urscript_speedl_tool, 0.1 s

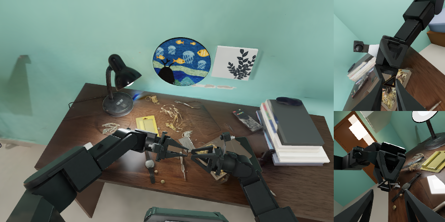R 117 686 388, -98 -5 21, 14 59 79, 46. L 83 679 395, 97 5 -23, -22 60 -77, 19. Camera 811, 2 76 65, 100 -3 0

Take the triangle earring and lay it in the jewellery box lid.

speedl(in_tool([0.002, 0.010, 0.018, -0.09, 0.00, -0.06]), a=5) # right
rq_move(139) # right
speedl(in_tool([0.000, 0.000, 0.000, 0.00, 0.00, 0.00]), a=5) # left
rq_move(218) # left
